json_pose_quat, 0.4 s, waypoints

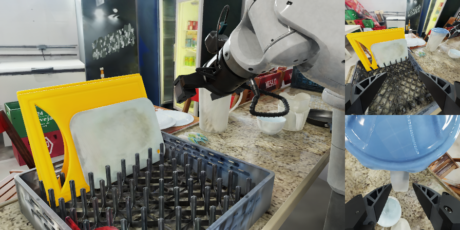R 502 -254 190, 23 25 -94, 73 -69 0, 53. L 254 411 316, 75 -31 -58, -38 -93 0, 90. Camera -83 866 460, 64 -71 -31, -74 -67 1
{"right": {"position": [0.502, -0.254, 0.190], "rotation": [0.071, -0.905, -0.389, -0.159], "gripper": 0.053}, "left": {"position": [0.254, 0.411, 0.316], "rotation": [0.089, 0.873, -0.169, 0.449], "gripper": 0.090}}

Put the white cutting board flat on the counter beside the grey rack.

{"right": {"position": [0.486, -0.264, 0.260], "rotation": [0.079, -0.904, -0.389, -0.159], "gripper": 0.058}}
